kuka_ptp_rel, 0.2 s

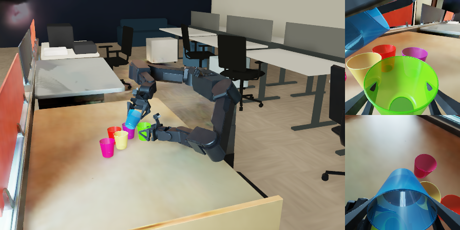R joints -97 22 98 -115 -100 -47 28, 569 55 183, 56 56 -61, 71 -70 1, 73. L joints 53 -47 -88 122 60 26 4, 516 43 90, 64 -77 -8, -77 -64 1, 69. Torso joints 160. Base. Camera 958 1645 783, -33 -88 -34, -94 35 0

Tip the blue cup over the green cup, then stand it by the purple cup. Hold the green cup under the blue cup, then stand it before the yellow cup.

R: PTP_REL {A1 3.56, A2 2.30, A3 -0.10, A4 -4.82, A5 4.46, A6 -2.93, A7 -8.02}
R: GRIP(65.8)
L: PTP_REL {A1 0.00, A2 0.12, A3 -0.05, A4 0.03, A5 0.00, A6 0.03, A7 -0.26}
L: GRIP(61.9)
